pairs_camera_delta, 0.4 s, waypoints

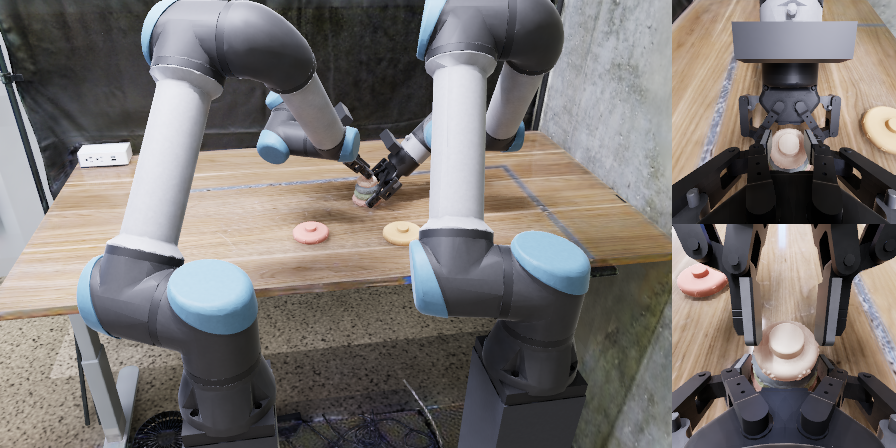R 81 -74 1479, -69 67 28, -15 -50 85, 73. L 73 -140 1441, 71 55 45, 15 50 -85, 36. Camera 713, -1 -86 -51

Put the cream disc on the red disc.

R: position x=+2 y=-1 z=-2 rotation rx=+0.2 ry=+0.1 rz=-0.1 grip=-1 | L: position x=+0 y=+4 z=+0 grip=-36
